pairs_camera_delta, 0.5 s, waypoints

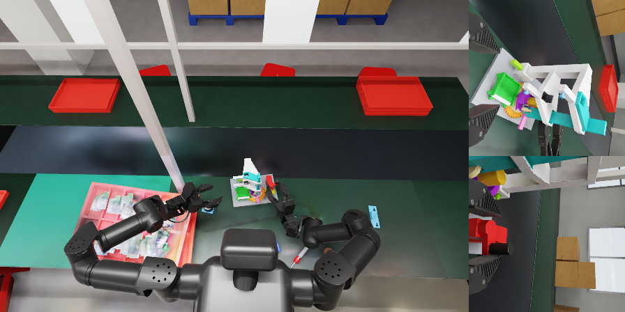R 204 153 1347, -27 -69 67, 96 -24 14, 55. L -87 177 1245, 68 -17 72, 62 66 -43, 69. Camera 1319, -2 -53 -85

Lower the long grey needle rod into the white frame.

R: position x=+5 y=+7 z=-7 rotation rx=+0.1 ry=+0.1 rz=+0.1 grip=+4 | L: position x=+0 y=+0 z=+0 grip=+1
